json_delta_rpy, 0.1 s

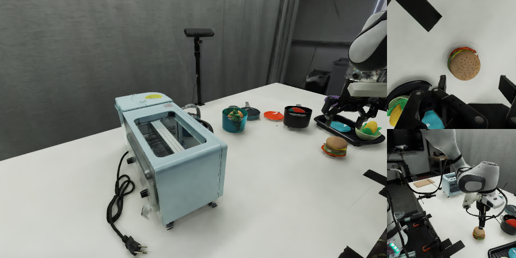R 453 -208 117, -1 -1 -100, 75 66 -1, 83. Camera 272 546 458, 71 -49 -50, -57 -82 -2

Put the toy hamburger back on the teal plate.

{"arm": {"position": {"x": 0.4, "y": -0.3, "z": 0.3}}}
